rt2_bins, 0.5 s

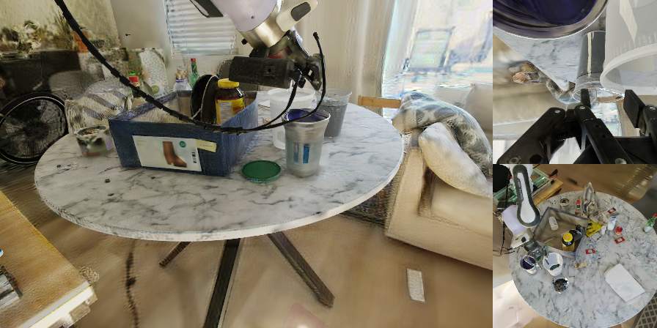R 662 -382 164, 73 -14 -67, 19 98 0, 41. Camera 92 -646 280, 69 56 -46, 61 -79 -5

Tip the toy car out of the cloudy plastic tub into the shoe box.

0 128 128 115 128 128 128 138
